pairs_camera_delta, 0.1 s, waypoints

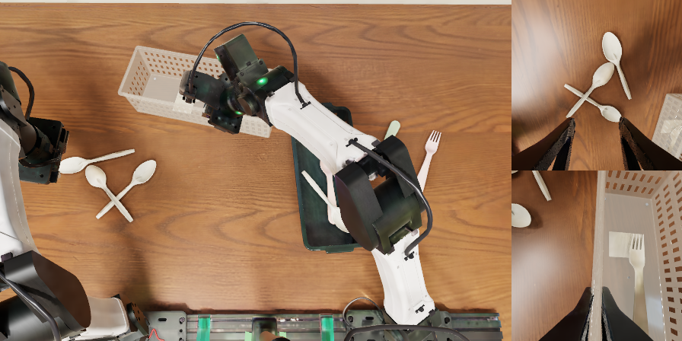R -99 -119 879, -59 8 80, 21 -94 25, 8. L -350 -14 753, -7 21 97, 13 -97 22, 40. Camera 888, 1 -32 -95

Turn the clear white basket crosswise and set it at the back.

R: position x=+58 y=-36 z=-2 rotation rx=+1.8 ry=-8.3 rz=-10.4 grip=-8 | L: position x=+0 y=+0 z=+0 rotation rx=-0.2 ry=+0.0 rz=-0.3 grip=+1
